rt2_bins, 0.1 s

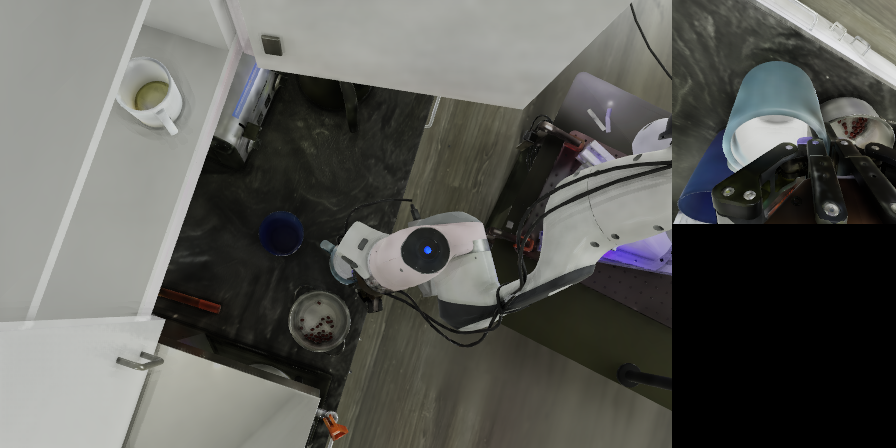R 432 381 115, 22 19 -96, -61 79 2, 7. Camera 452 444 1462, 4 -11 -99, -90 -44 1

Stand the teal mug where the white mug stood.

0 128 128 128 128 128 128 254
